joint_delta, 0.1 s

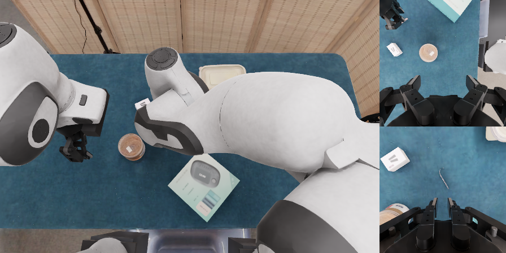R joints 20 19 15 -125 -8 144 -6, 459 70 111, 0 0 -100, 3 -100 0, 20. L joints -1 -40 0 -155 0 111 45, 317 245 301, -6 -1 -100, -100 1 6, 85. Camera 148 -6 849, 36 2 -93, 5 -100 0

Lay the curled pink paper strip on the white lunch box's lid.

R473580508571460500305523
